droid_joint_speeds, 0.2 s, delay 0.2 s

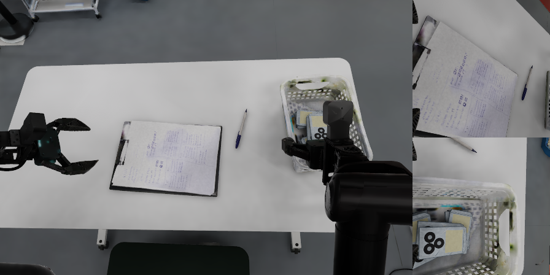R joints -1 -34 -25 -125 -33 86 10, 461 -422 134, 65 5 -76, 7 -100 -1, 94. L joints -9 50 -17 -123 13 44 -49, 438 150 124, 33 -64 -70, -92 -37 -10, 94. Camera 133 -214 858, 41 8 -91, 3 -100 -7

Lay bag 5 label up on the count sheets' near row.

[-0.22, -0.43, 0.18, 0.52, -0.89, -0.01, -0.65, 0.00, -0.52, -0.02, -0.43, 0.20, -0.16, 0.01, -0.39, 0.00]
